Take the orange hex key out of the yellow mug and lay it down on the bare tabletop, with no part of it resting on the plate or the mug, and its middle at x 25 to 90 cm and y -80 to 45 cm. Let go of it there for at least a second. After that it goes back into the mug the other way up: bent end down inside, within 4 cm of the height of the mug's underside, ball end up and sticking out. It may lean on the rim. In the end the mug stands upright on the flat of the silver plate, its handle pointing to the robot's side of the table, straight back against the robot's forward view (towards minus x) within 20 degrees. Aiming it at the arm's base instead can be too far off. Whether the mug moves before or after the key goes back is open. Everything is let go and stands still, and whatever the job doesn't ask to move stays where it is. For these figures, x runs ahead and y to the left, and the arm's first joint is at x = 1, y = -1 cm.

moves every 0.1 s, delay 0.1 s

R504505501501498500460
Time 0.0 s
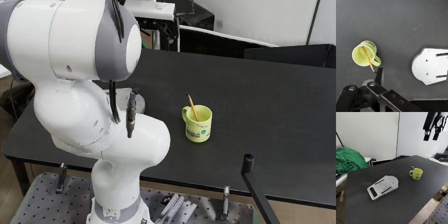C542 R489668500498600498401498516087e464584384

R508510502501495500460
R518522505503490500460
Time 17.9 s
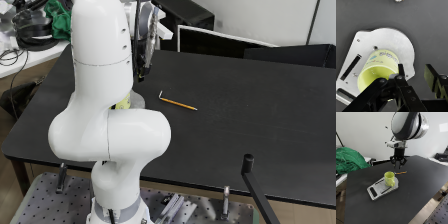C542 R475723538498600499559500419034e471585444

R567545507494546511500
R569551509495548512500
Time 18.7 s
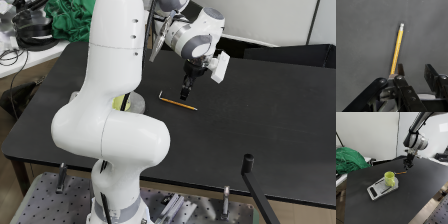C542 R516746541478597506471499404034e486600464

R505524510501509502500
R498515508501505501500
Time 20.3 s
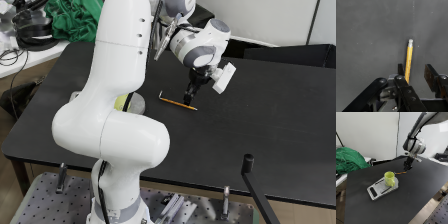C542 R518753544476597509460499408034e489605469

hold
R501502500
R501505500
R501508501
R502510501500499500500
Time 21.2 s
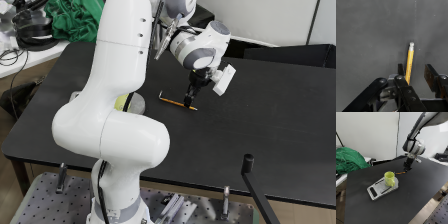C542 R519756544476597509461499408034e490607470

R502512502
R502511502
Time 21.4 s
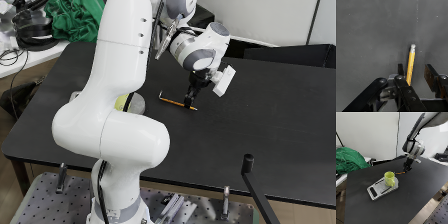C542 R519757544476597509462499408034e490608471

R502511502
R502511502
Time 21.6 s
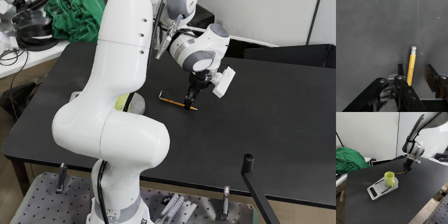C542 R519758544476597509462499408034e490609472

R501511502
R501511501
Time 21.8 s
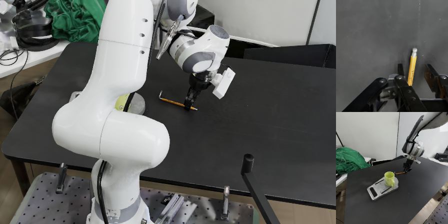C542 R519760544476597509462499408034e491610472

R501508501500500501466
R502505501500500501466
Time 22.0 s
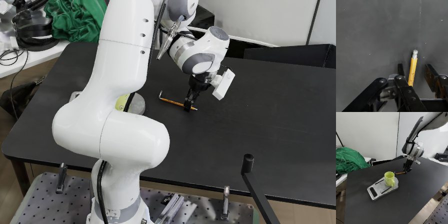C542 R519761544476597509462499408034e491610473

R500500500500500500500
R500500500500500500509
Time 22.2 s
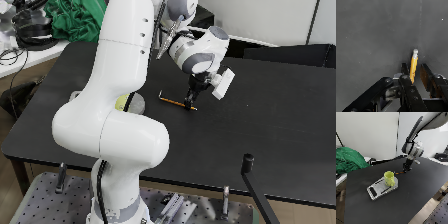C542 R519761544476597509462499408022e491610473

R500500499500500500519
R500500499500500500524
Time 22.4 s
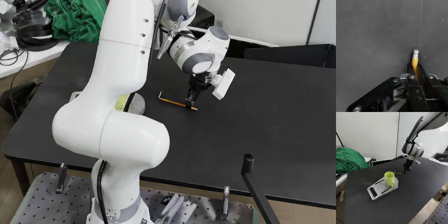C542 R519760544476597509462499408011e491610473

R500500499500500500517
R500500499500500500508
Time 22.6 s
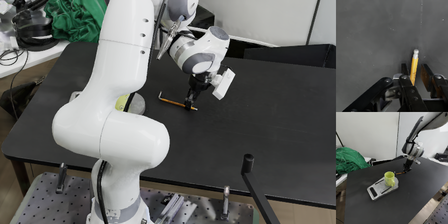C542 R519760544476597509462499408028e491610473

hold
hold
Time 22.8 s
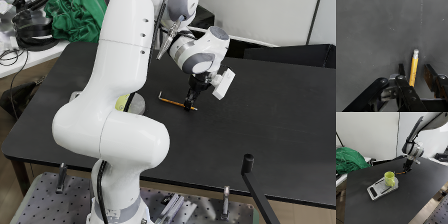C542 R519760544476597509462499408032e491610473

R500500499500500500468
R500500499500500500468
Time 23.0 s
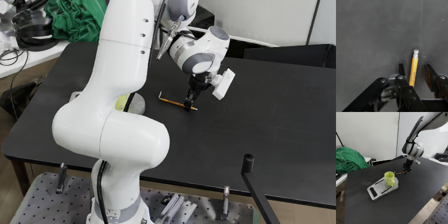C542 R519760544476597509462499408031e491610473

R500500499500500500470
R500500499500500500480
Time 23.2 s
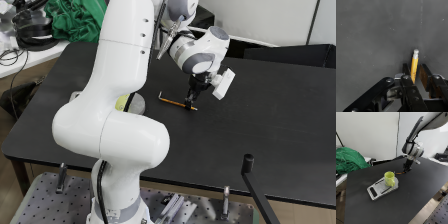C542 R519760544476597509462500408016e491610473

R500500499500500500488
R500500499500500500493
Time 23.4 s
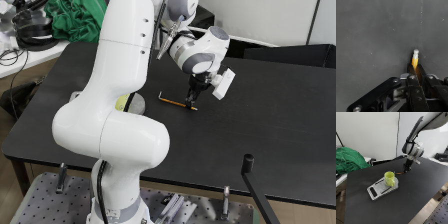C542 R519760544476597509462500408007e491610473

R500500499500500500493
R500500499500500500493
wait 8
R498494499
R496488499
R490471498499501499493
R485454496499502498493
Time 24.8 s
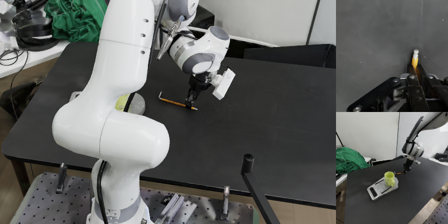C542 R519760544476597510462500408007e491610472

R474435493495509491493
R465423489491516485493
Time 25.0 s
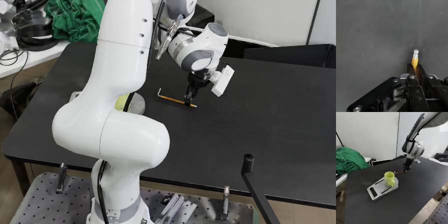C542 R517755545478597510461500408007e489607470

R459423487487520481493
R461437486489519484493
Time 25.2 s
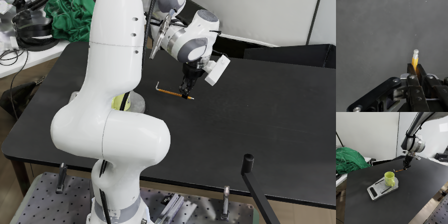C542 R514746545486599506455499411007e482601465

R462442484488521484493
R477457481489518487493
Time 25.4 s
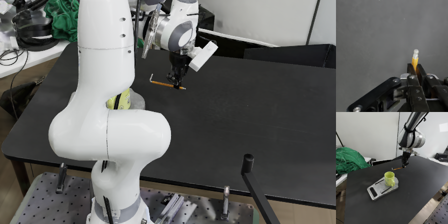C542 R508738545494600504450500414007e476596461

R477449481485523484493
R471439481481527481493
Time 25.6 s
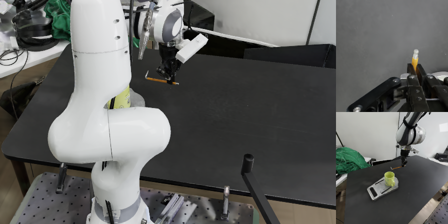C542 R502730543503600497441499419007e471592456

R461431482476530478493
R454427488475532477493
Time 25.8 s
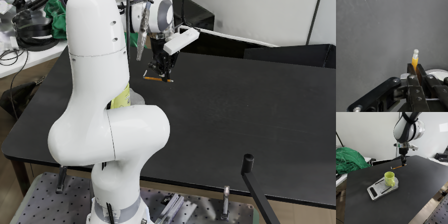C542 R496724539510598486432496427007e468590453

R450435490473532477493
R450444492471532477493
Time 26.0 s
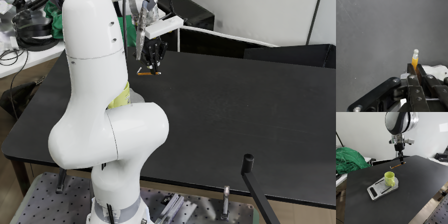C542 R487714536515595471422494438007e464590451

R447461493468532478493
R439474496467532480493
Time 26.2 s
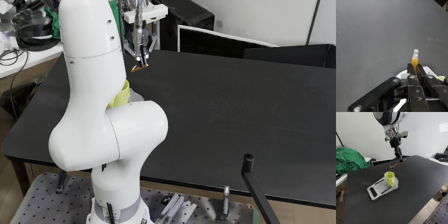C542 R480707533517590460415493448007e462590453

R438486499468529483493
R440492502470526485493
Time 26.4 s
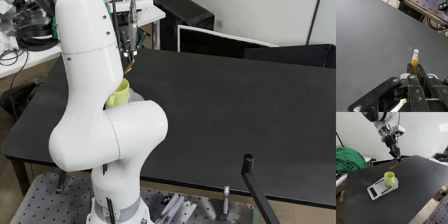C542 R468701529515578440406492467007e456598461

R455495505477519488493
R469494507482514491493
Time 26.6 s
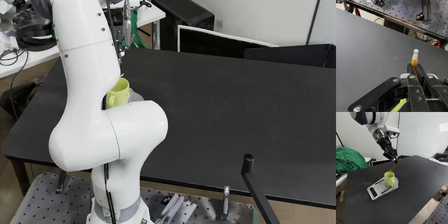C542 R459701527511568428402493479007e452606469

R484492507489509493493
R492489507494506494493
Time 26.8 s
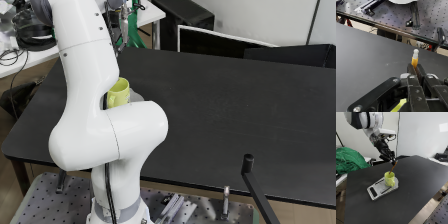C542 R455702527508562422401494485007e451613475

R496487506497504495493
R496487504498504495493
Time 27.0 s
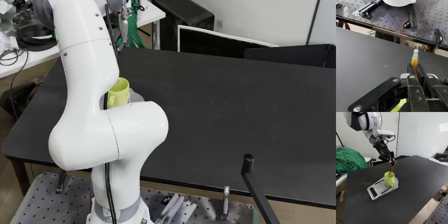C542 R454702528508560420401495487007e451615477

R496488502498503495493
R496489501497503495493
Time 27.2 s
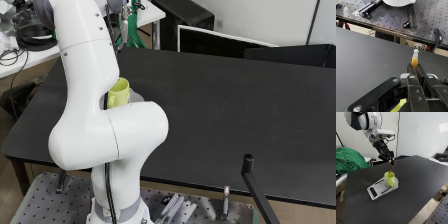C542 R454701529507560420401495487007e451616477

R496492501498502496493
R497496502499501498493
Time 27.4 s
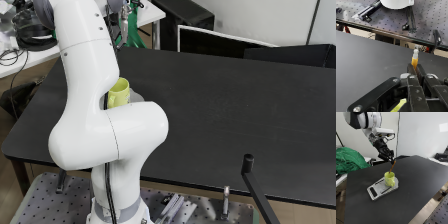C542 R454700529507559419401497489007e451616477

R499499502
hold
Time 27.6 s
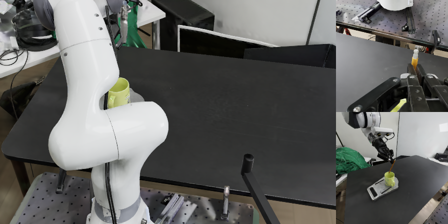C542 R453699529508558419401498489007e451617478

hold
hold
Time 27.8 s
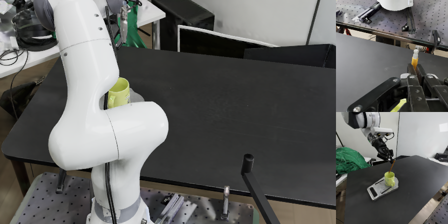C542 R453699529508558419401499489007e451617478

hold
hold
